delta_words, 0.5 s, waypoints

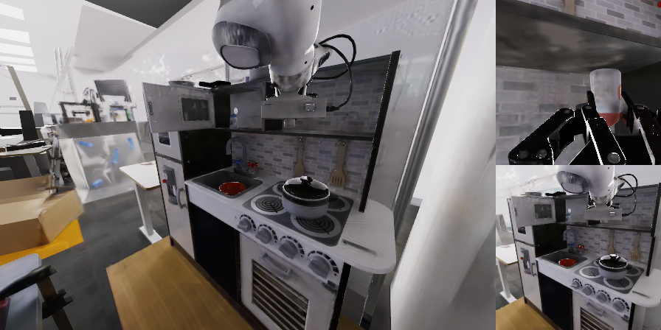R 137 -5 536, 24 49 84, -96 0 28, 31. Camera 324, 0 29 96, 100 1 0

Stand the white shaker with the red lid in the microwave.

R left 83 up 40 near 50 tipnear 16 cw 18 tipleft 7 close 31
